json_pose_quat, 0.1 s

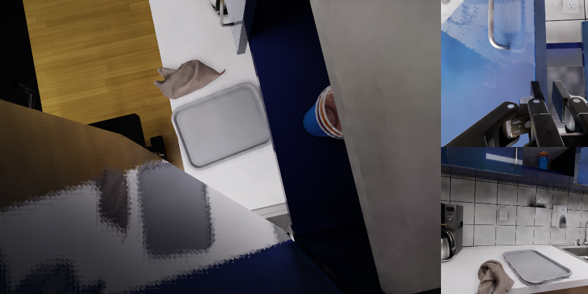R 259 77 976, 87 -11 -47, 12 99 -1, 16. Camera 515 -38 1362, 2 6 -100, 97 -23 0
{"arm": {"position": [0.259, 0.077, 0.976], "rotation": [0.511, 0.052, 0.857, -0.035], "gripper": 0.016}}

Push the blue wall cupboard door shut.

{"arm": {"position": [0.270, 0.036, 0.960], "rotation": [0.482, 0.004, 0.876, -0.004], "gripper": 0.005}}
